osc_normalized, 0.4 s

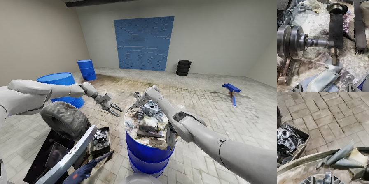R 708 75 88, 43 44 -79, 73 -68 2, 19. L 559 187 144, -6 -69 -72, -100 9 0, 54. Base. Camera 52 23 669, 86 0 -51, 0 -100 0

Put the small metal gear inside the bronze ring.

[-0.074, 0.059, -0.082, 0.006, 0.047, 0.000, 0.81, 0.000, 0.000, 0.000, 0.000, 0.000, 0.000, 0.06, 0.000, 0.000, 0.000]
